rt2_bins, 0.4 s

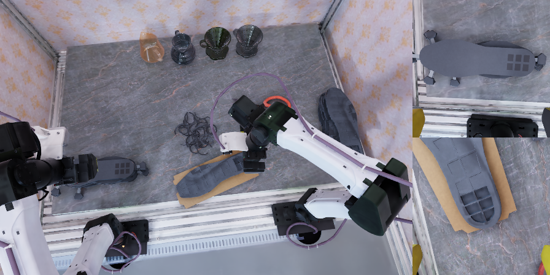R 193 -137 134, -1 11 -99, 100 -8 -2, 93. L 171 342 263, 32 7 -94, 2 -100 -7, 93. Camera -4 3 878, 33 -2 -94, -11 -99 -2

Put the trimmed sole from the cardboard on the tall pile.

0 119 153 116 120 130 164 0 128 128 128 128 128 128 0
